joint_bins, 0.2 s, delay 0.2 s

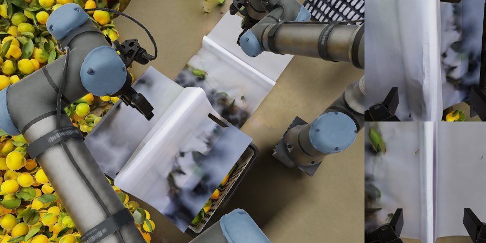R joints -102 -101 -127 -42 90 -12, 409 -542 214, 1 0 -100, -1 -100 0, 74. L joints -108 -115 -61 -118 83 74, 471 -11 484, -42 2 -91, -91 3 42, 88. Camera 238 108 1215, 16 -21 -96, -80 -60 0

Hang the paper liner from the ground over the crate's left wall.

128 109 123 151 128 128 202 127 134 106 144 128 127 240
